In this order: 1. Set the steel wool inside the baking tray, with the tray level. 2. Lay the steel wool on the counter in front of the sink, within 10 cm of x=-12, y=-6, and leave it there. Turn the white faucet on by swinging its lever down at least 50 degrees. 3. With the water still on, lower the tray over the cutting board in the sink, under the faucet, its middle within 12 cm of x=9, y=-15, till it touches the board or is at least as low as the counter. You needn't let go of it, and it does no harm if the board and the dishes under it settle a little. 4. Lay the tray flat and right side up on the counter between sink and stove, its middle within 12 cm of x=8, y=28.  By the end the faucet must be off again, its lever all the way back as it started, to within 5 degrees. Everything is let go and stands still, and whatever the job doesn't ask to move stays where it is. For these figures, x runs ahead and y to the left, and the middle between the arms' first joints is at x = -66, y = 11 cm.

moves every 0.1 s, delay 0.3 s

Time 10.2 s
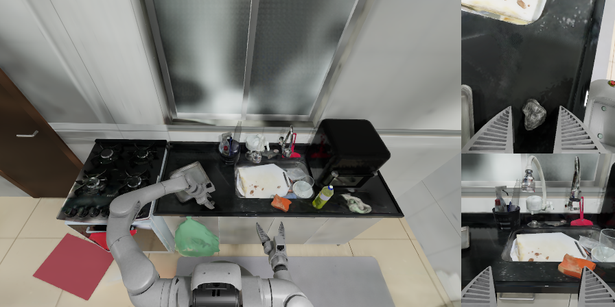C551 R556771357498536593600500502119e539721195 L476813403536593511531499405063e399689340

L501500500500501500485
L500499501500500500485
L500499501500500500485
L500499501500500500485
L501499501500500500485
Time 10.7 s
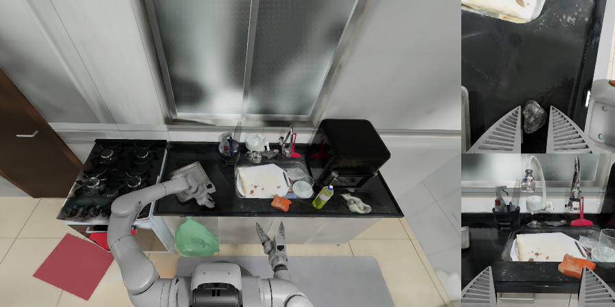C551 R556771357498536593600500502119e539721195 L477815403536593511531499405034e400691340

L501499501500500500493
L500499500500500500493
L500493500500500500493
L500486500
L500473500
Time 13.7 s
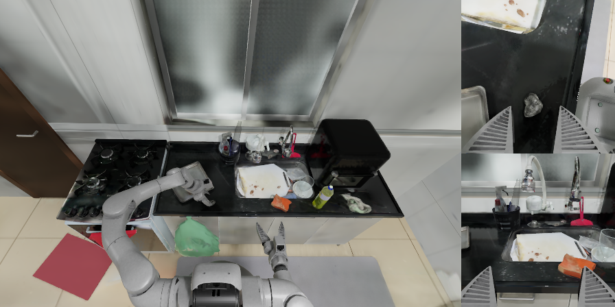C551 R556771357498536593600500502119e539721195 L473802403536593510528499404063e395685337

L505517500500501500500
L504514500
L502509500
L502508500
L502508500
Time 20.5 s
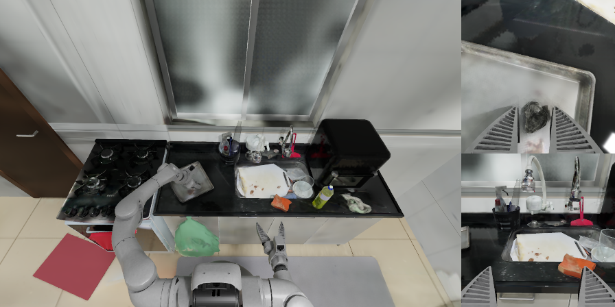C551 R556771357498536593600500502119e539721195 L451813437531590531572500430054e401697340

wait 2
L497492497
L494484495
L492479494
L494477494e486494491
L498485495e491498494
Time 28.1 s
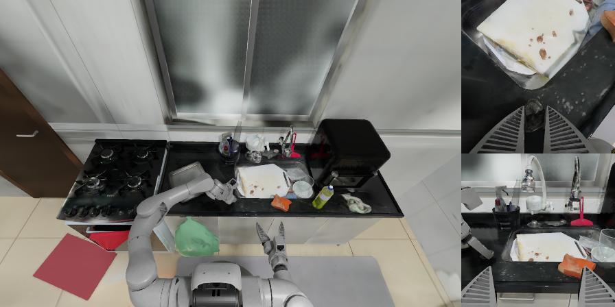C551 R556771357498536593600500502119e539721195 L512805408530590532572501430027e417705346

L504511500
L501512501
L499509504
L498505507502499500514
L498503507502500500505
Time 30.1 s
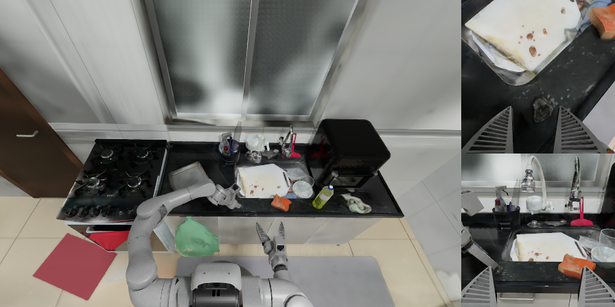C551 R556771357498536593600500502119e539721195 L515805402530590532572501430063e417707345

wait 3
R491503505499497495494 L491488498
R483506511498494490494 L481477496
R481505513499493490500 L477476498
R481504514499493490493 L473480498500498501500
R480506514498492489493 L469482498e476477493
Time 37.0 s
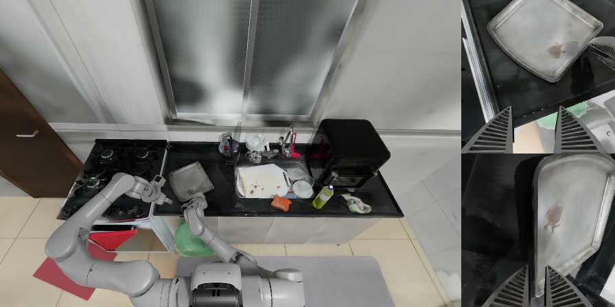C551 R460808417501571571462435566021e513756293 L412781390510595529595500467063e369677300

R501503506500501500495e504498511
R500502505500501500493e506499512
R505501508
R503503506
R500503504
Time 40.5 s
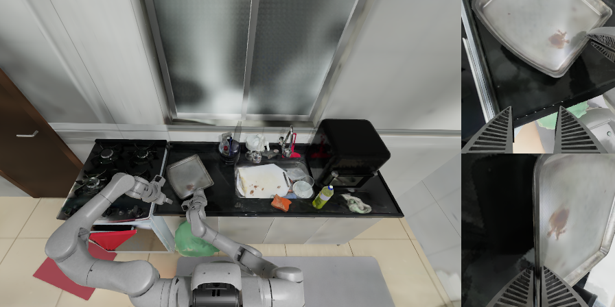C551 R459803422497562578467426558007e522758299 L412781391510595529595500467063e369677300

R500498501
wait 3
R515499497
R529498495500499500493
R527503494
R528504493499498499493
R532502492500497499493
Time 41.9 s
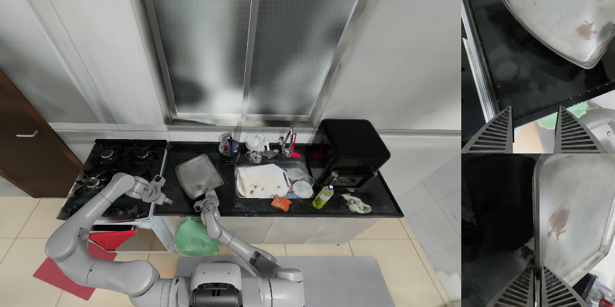C551 R476800421495560580466424556007e538765296 L412781391510595529595500467063e369677300

R530504491499497499493
R526503493e520504484
R526503493500498499493e518504482
R529503490500497500493
R524504492
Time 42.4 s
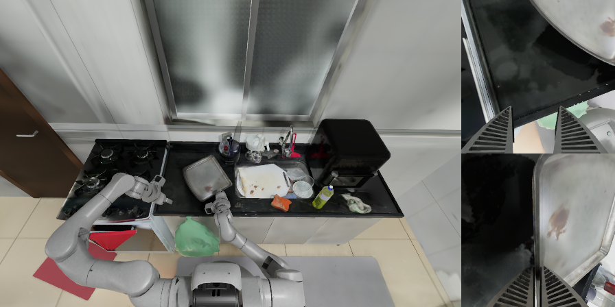C551 R490799418493560579464424555007e551768291 L412781391510595529595500467063e369677300

R525504493499498499493
R530502493499497499493
R525502495
R525503494
R530502494500497500493
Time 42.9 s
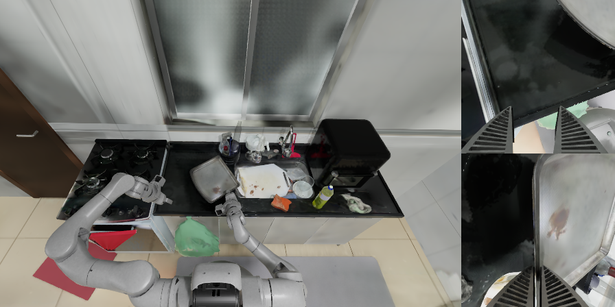C551 R505798416491560580463424553007e563768285 L412781391510595529595500467063e369677300

R525502495
R525505494e521494488
R530502496499497499493
R524503496
R524504496499498498493
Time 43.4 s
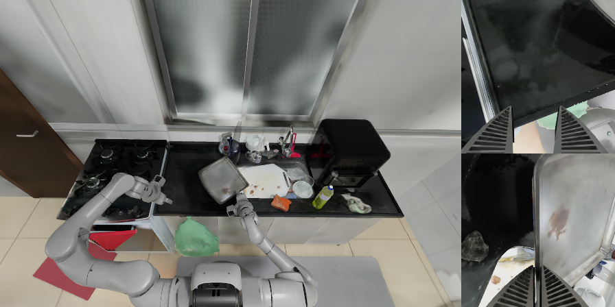C551 R519797416489559580461424551007e577765280 L412781391510595529595500467063e369677300

R529502497498498499493
R525502497498498499493
R524504497498497498493
R529503499498497498493
R525503499
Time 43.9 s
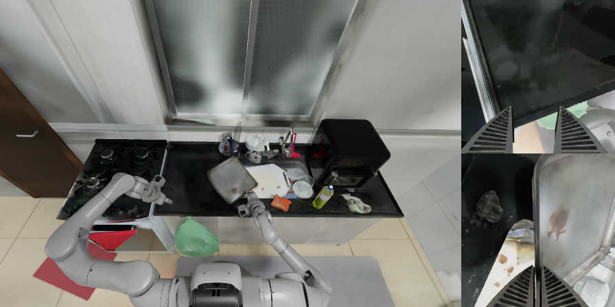C551 R534796416488560579459424551007e588760277 L412781391510595529595500467063e369677300

R524504498498498498493
R530503500498497499493
R525503500
R525506499497498498493
R529504501497498498493
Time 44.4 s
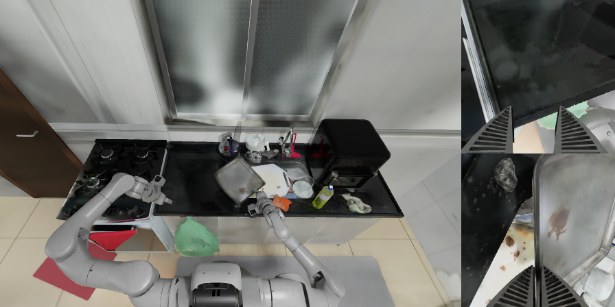C551 R547794417487561578455426550007e597753276 L412781391510595529595500467063e369677300

R526502502
R524504500498498499493
R529502502498497499493
R525503502
R524504501498498499493
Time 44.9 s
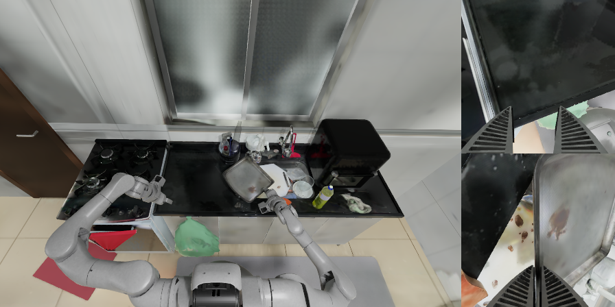C551 R561794419487563576452428551007e604746275 L412781391510595529595500467063e369677300

R529502503498498499493
R525502502
R523502502498498499493
R524501502498498500493
R526498504499499499493
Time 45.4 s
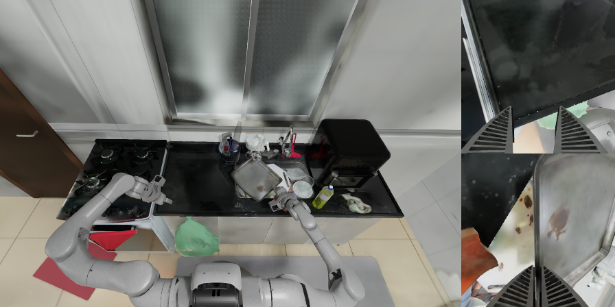C551 R575793422486565575449430550007e609740276 L412781391510595529595500467063e369677300

R513499502
R510499502
R510498502499499501493e498502505
R512497502e498502505
R508499502499499500493
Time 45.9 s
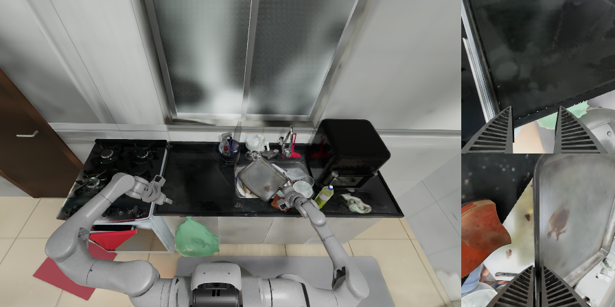C551 R586794423486566573447432551007e611737277 L412781391510595529595500467063e369677300

R507500501
R505499501
R504500501
R504499501
R503500500
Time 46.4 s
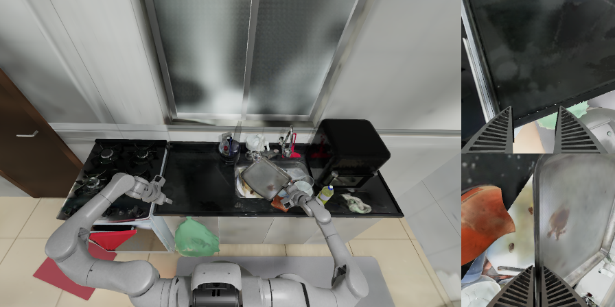C551 R591793424485567573446433551007e611736279 L412781391510595529595500467063e369677300

R502500500500499500493e497504503
Re497504502
hold
hold
hold
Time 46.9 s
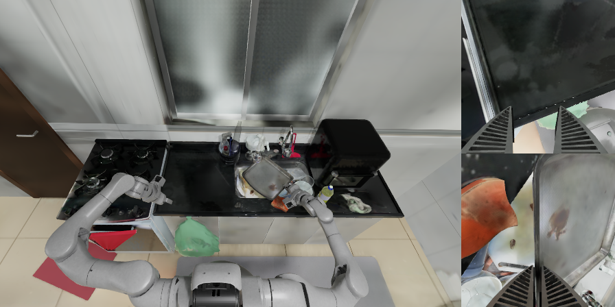C551 R593793425485567573445433551007e611736280 L412781391510595529595500467063e369677300

R513486503497499501493
R526472508496499500493
R529469518498500499493
R523477523498500499493
R516483528e489500538
R511486532e486503538
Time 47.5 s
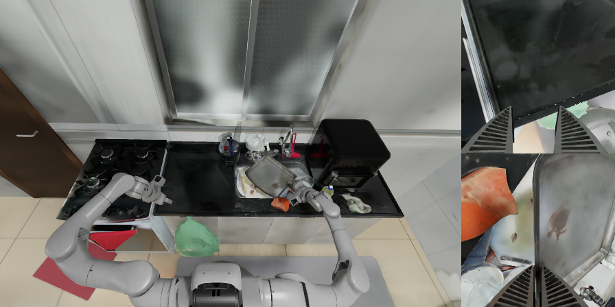C551 R600788427485570570445435553007e612733286 L412781391510595529595500467063e369677300

R503500522
R500506513
R499513506
R498517503
R497515504499500501493
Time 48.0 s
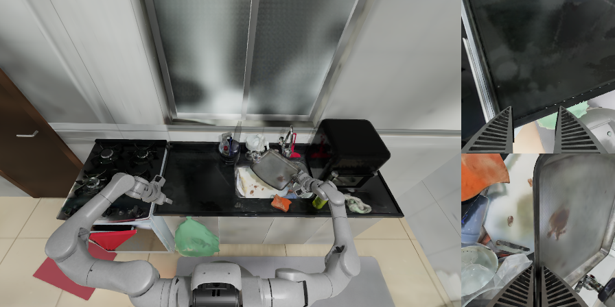C551 R607785437486571569444437554007e608733300 L412781391510595529595500467063e369677300

R497514505
R493510506499501501493
R489509505499503500493
R488507505499504500493
R489507503499504501493
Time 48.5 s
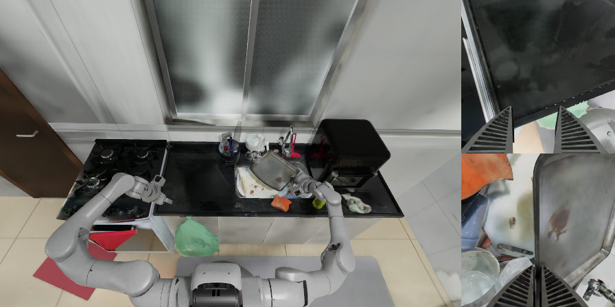C551 R606792440486572568445437555007e605735302 L412781391510595529595500467063e369677300

R491506502499503501493
R494505500
R495504500
R494504501500502500493
R493504501
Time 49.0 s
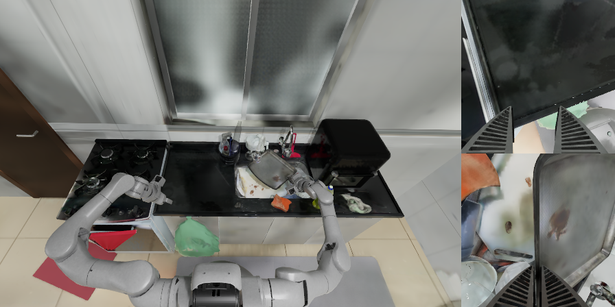C551 R602794442489572568449437559007e602738303 L412781391510595529595500467063e369677300

R493505501499502500493
R495504501
R496502501
R498500501
hold
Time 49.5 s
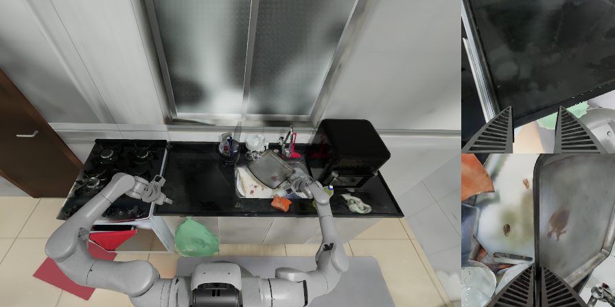C551 R600796443491573568450438560007e601740303 L412781391510595529595500467063e369677300

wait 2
R490501489499503500493
R480502477497506500493
R483505480497504501493
R482508481498505501493
R477507479498508501493
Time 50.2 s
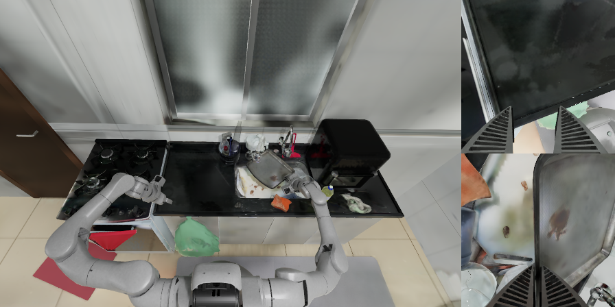C551 R597795441494573568452439562007e601741301 L412781391510595529595500467063e369677300

R480508483498505501493
R480511488498508501493
R476513490498513500493
R470513491498511502493
R471510493499511502493e484511506
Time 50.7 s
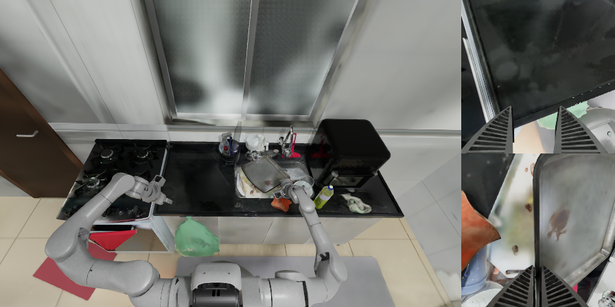C551 R588798432501576565459441570007e599747294 L412781391510595529595500467063e369677300

R471510493499514501493e481510510
R475506496500512501493
R479504500500510502493
R482509497499509501493
R484510497499507501493e488503510
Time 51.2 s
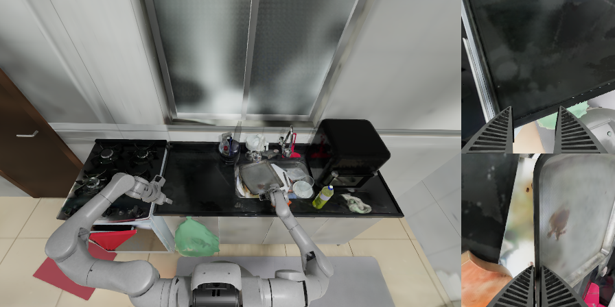C551 R575806426514579560476444579007e589754296 L412781391510595529595500467063e369677300

R490505500500504501493e499497508
R498503502500503500493
R500506501500503500493
R497508499
R497507499499502500493e502497505
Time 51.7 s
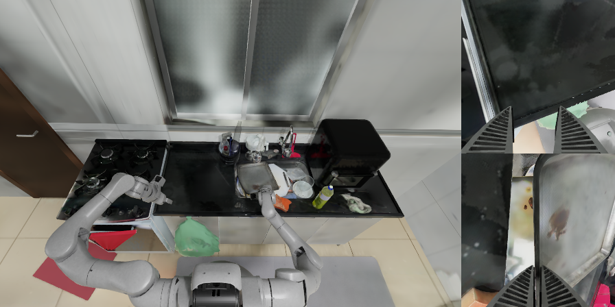C551 R567810425520580557486445582007e582757300 L412781391510595529595500467063e369677300

R498506500e504495506
R503500503
R502503502
R500506500
R500507499e506495503
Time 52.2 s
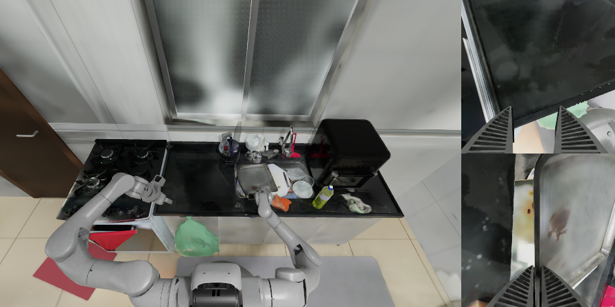C551 R565813425522580555489446583007e582756302 L412781391510595529595500467063e369677300

R500505499e507495503
R504499501
R502499501
hold
hold
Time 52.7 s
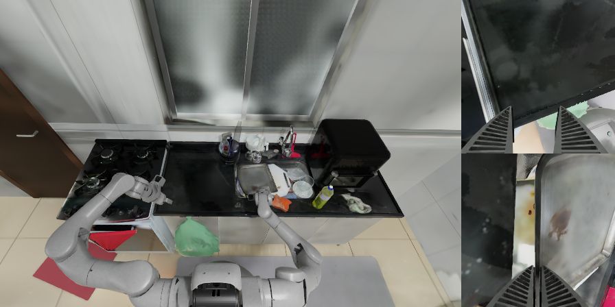C551 R565815425522580556489445583007e583755303 L412781391510595529595500467063e369677300

hold
hold
R505488501501498500493
R510476502502496500493
R521476506502491499493
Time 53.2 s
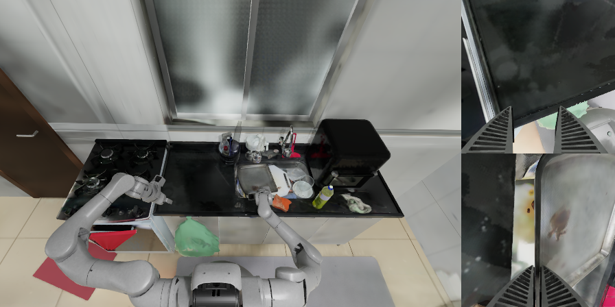C551 R565815425522580556489445583007e584754303 L412781391510595529595500467063e369677300

R528484508501486499493e541474488
R535490509501485498493e542470487
R540490511502486497493
R531495507501490498493
R528498505500489499493
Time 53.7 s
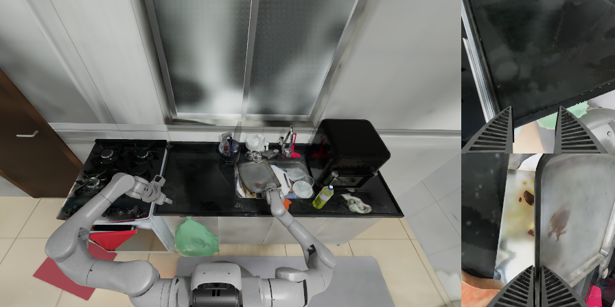C551 R573806429512579560478443579007e595747300 L412781391510595529595500467063e369677300

R530497509500486499493
R529496507500490498493
R523496513501492499493
R521496521502491500493
R518498525501493500493
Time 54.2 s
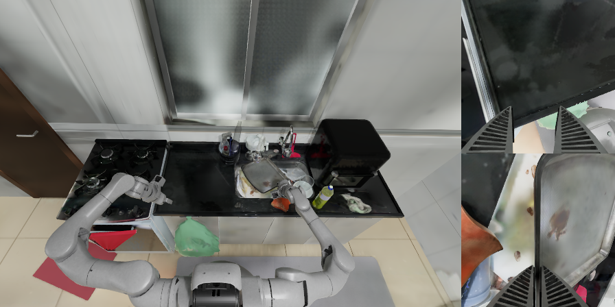C551 R588803434500577563460442571007e606737297 L412781391510595529595500467063e369677300

R513498529502495500493
R508498531502496501493
R508499530502496500493
R502489520502497500493
R497481508
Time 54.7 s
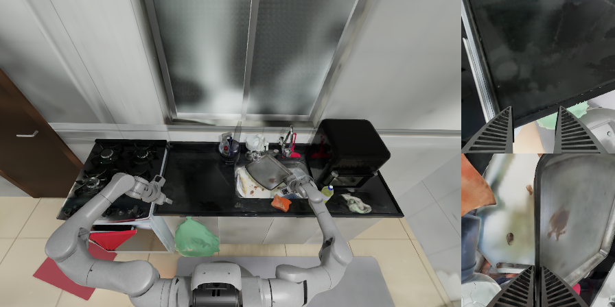C551 R598804444493576564452441565007e605734305 L412781391510595529595500467063e369677300

R497481500
R499482498
R500488493501500500493
R500495488
R504502485500499500493
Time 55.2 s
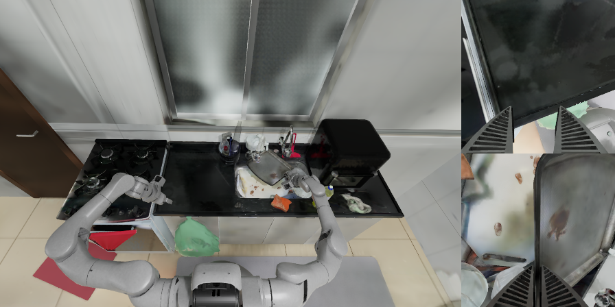C551 R599798450491575566450440562007e602732311 L412781391510595529595500467063e369677300

R508502486500498500493
R510499488501496500493
R510497489501496500493
R510495490500497500493
R510494491500497500493
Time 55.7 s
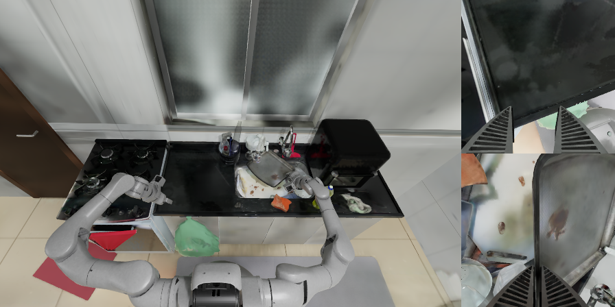C551 R601795446490574567449439560007e606731306 L412781391510595529595500467063e369677300

R508491493500497500493
R507489494501497500493
R503486495
R501485495e502500496
R499486495e501502496
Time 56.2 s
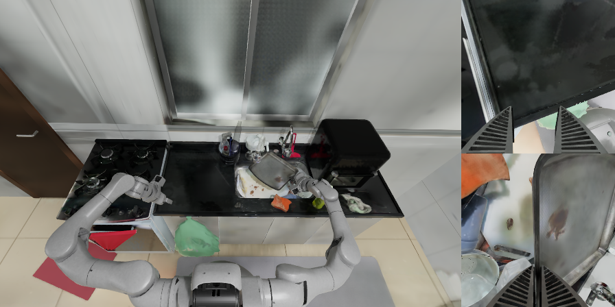C551 R606793441487573567445439556007e610727303 L412781391510595529595500467063e369677300

R496494492
R496498494
R499499497
R499508495
R499515491
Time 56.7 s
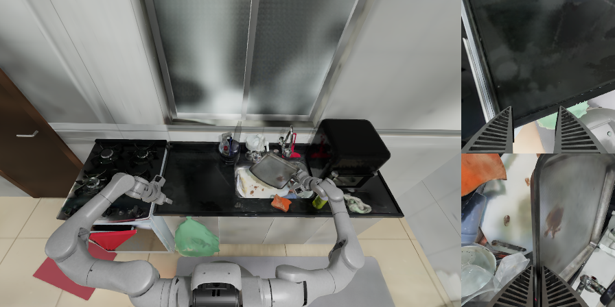C551 R607786439486572567444438555008e611726301 L412781391510595529595500467063e369677300

R497517486501500501492
R495515485
R497513487e499509488
R495506489e498510490
R489510486
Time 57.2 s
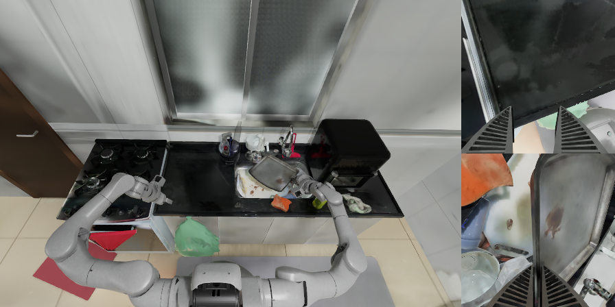C551 R606789437485571568445437554008e613726297 L412781391510595529595501467063e369677300

R490509487499499500492
R495503491
R495502493e498507492
R495502494e496511493
R492508491500500500492
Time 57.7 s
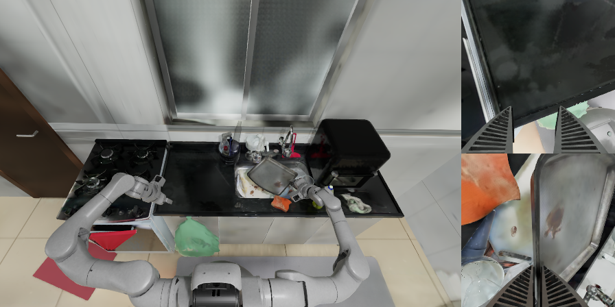C551 R603791432485571569444436554008e613728291 L412781391510595529595501467063e369677300

R493507491
R496504493
R498502496e496508498
R499501498e495508500
R497505497
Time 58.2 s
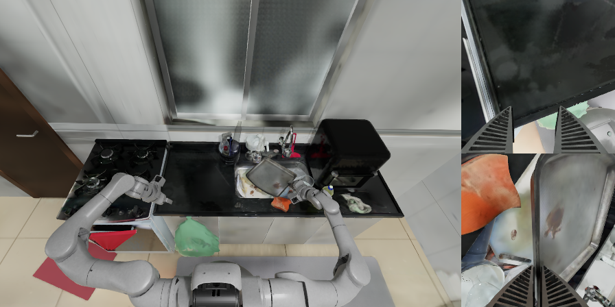C551 R601791429485570569445436553008e613730287 L412781391510595529595501467063e369677300

R499504498
R500503498
R500502498
hold
hold
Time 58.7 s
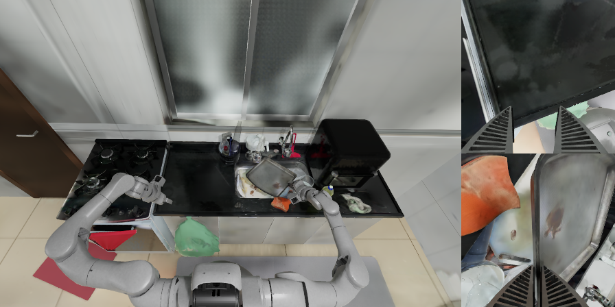C551 R601791429485570570445436553008e613732287 L412781391510595529595501467063e369677300

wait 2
R485502501501497501492
R470503502502494502492
R474502501502494502492
R474500502502495502492
R467502503502494502492e491513504
R474500503502495502492e492512504
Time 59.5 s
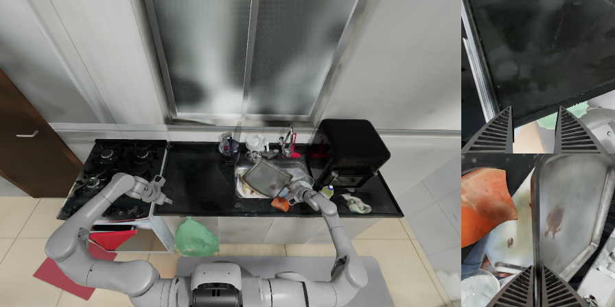C551 R594793428481570569443435550008e612733287 L412781391510595529595501467063e369677300

R473499503502495503492
R467500504503494502492
R474500502502495502492
R474499503502495502492
R468500504503493502492
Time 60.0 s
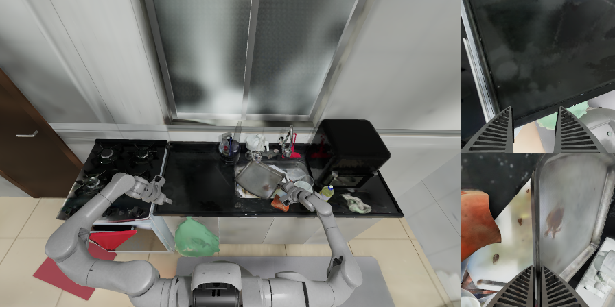C551 R582795429473567569441432543008e609737288 L412781391510595529595501467063e369677300

R474500502502495502492
R475498503502495503492
R467500503503494503492
R475499503502495502492
R474499503502495502492
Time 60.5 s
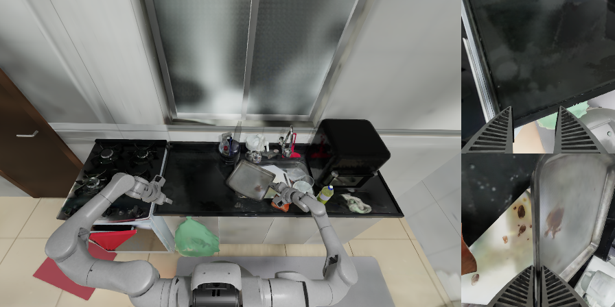C551 R569796429465564568439429535008e606740290 L412781391510595529595501467063e369677300

R467500504503494502492
R474500502502495502492
R474498503502496502492
R468500503502495502492
R474498502502496502492
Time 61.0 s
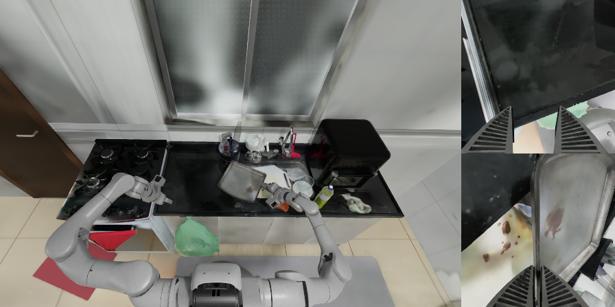C551 R555798430457561566438426527008e603744293 L412781391510595529595501467063e369677300

R475497504502501502492
R467500504502504501492
R473502501
R473502500500502501492
R470503502500505500492
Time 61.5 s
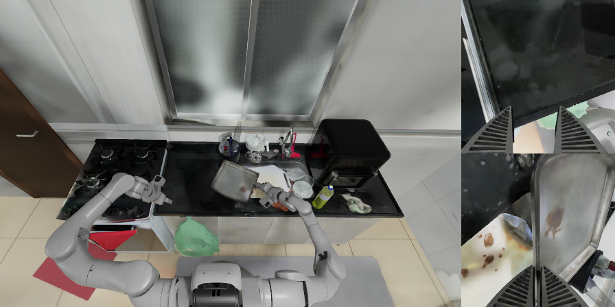C551 R543798431454558567439425523008e599747294 L412781391510595529595501467063e369677300

R473501501501503501492
R473501501501503501492
R469503502501504500492
R473500500501502502492
R474499502501503502492
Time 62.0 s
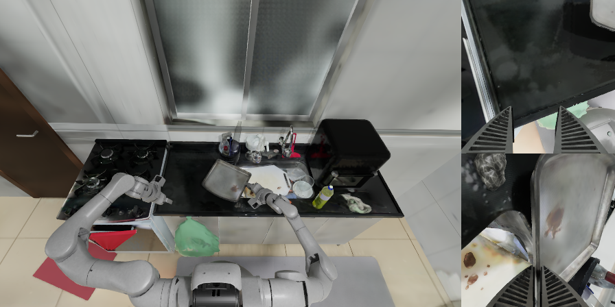C551 R530800431458558570440425526008e592753293 L412781391510595529595501467063e369677300

R469502503501505500492
R473500501501503501492
R473495503502503502492
R469499504501505501492
R473498502501503501492
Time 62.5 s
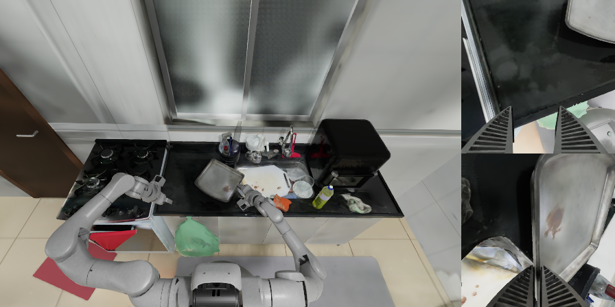C551 R517803431462558573441425529008e583759292 L412781391510595529595501467063e369677300

R474495504502503501492
R469499504501504501492
R474498502501503502492
R479502504500503501492
R475510503497504500492
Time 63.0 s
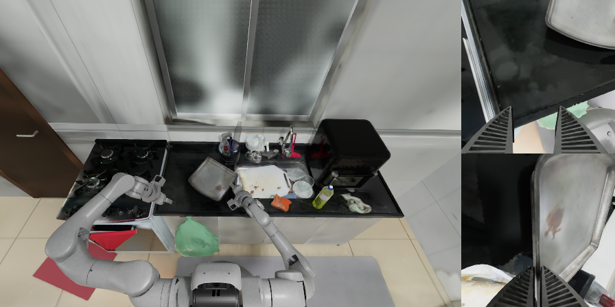C551 R505804432467556576443424532008e573763293 L412781391510595529595501467063e369677300

R480516500494502500492
R492518502492501499492
R498516501494500499493
R495508501497499500493
R496503500
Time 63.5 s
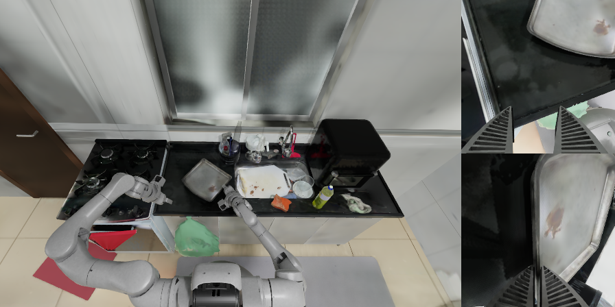C551 R495810432471561574445427540008e563765295 L412781391510595529595501467063e369677300

R496499500
R496499500500500501514
R496499500500500501507
R497499500500500501505
hold
